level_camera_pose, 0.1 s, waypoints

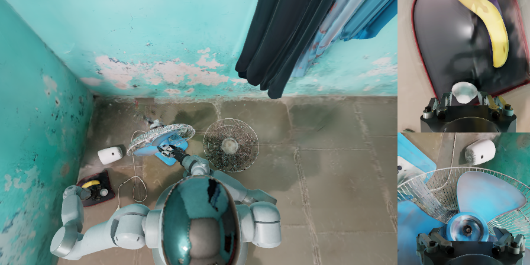R -206 1116 318, -74 39 55, -63 -70 -34, 90. L -655 1413 71, 9 99 9, -5 -9 99, 47. Camera 1450, 0 94 34, 100 0 0
R448779329426539555437430466090 L336853268509599509495491599047

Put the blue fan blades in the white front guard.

R448779331426539555437430466090 L336855268508599510495490599042
